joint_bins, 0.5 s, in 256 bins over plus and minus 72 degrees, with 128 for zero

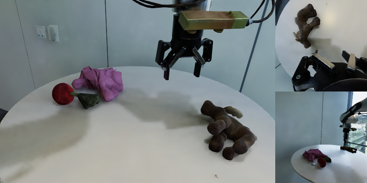R joints -13 -8 -20 -120 -2 116 -69, 439 -293 160, 4 0 -100, -59 81 -3, 87. Camera -64 -363 352, 84 33 -44, 38 -92 3

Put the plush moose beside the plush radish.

116 154 122 155 140 125 124 254
